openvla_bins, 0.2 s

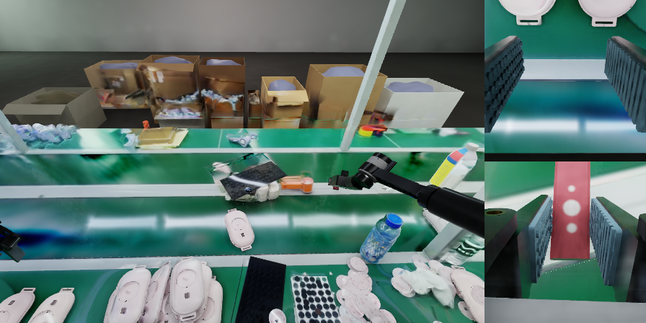R 443 104 981, 21 13 97, 96 18 -23, 24. L -610 244 542, -1 80 60, -100 1 -2, 51. Base. Camera 736, 1 -80 -61

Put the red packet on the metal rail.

133 129 131 129 129 128 29 128 128 128 128 128 128 159 128 128 128
